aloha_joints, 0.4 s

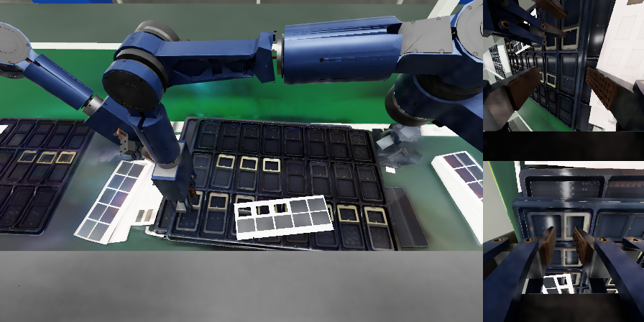R joints -157 -113 43 -67 82 -3, 238 126 68, 0 0 -100, 100 -8 0, 25. L joints 8 15 -112 44 -52 -25, 324 172 117, -13 -61 -78, 4 78 -62, 63. Torso joints 84. Base. Head 0 57. Camera 22 2 570, 55 1 -84, 0 -100 -1
[0.131, 0.270, -1.954, 0.773, -0.905, -0.435, 0.84, -2.748, -1.974, 0.758, -1.168, 1.426, -0.046, 0.33, 0.084, 0.000, 0.000, 0.000, 0.000, 1.000]

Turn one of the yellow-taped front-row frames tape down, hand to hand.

[0.131, 0.265, -1.956, 0.772, -0.905, -0.435, 0.87, -2.756, -1.985, 0.747, -1.175, 1.426, -0.048, 0.35, 0.084, 0.000, 0.000, 0.000, 0.000, 0.998]
